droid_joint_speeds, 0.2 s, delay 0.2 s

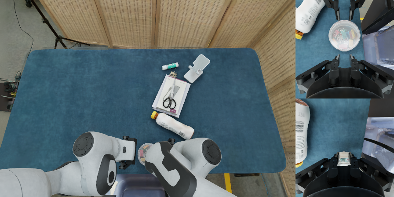R joints -5 -6 38 -168 72 161 12, 283 -91 64, 1 31 -95, -100 6 0, 30. L joints 76 16 -101 -170 -27 173 51, 291 57 67, -2 -34 -94, -100 7 0, 30. Camera 245 -13 868, 36 0 -93, 0 -100 0

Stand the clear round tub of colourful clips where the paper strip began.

[0.05, 0.05, 0.05, 0.05, 0.02, 0.05, 0.06, 0.65, -0.23, 0.01, 0.12, 0.03, -0.03, 0.04, -0.06, 0.65]
